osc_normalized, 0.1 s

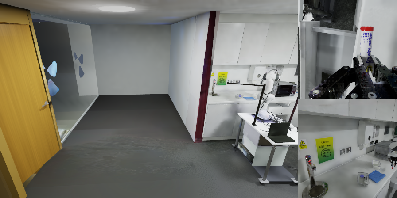R 403 -293 95, -5 2 -100, 98 20 -5, 18. Camera -2469 1889 1141, 93 0 -36, 0 -100 0

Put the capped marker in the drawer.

[-0.101, -0.130, -0.038, 0.003, 0.006, -0.046, 1.00]
